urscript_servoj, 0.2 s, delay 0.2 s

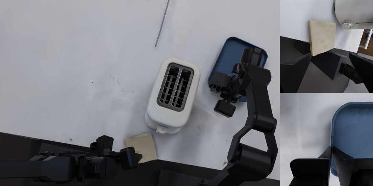R joints -7 116 80 -50 1 -82, 384 -300 46, 8 -2 -100, 96 -26 8, 2. L joints -78 57 15 -4 -9 -99, 82 -6 72, 30 -64 -70, 30 -64 71, 85. Camera 78 -39 917, 27 6 -96, 21 -98 0
servoj([-0.1273, 2.0190, 1.4032, -0.8789, 0.0112, -1.4329]) # right
rq_move(249) # right
servoj([-1.3587, 0.9942, 0.2649, -0.0614, -0.1607, -1.7296]) # left
rq_move(2) # left

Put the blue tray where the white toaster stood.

servoj([-0.0626, 1.8724, 1.5398, -1.1295, 0.0499, -1.2392]) # right
rq_move(255) # right
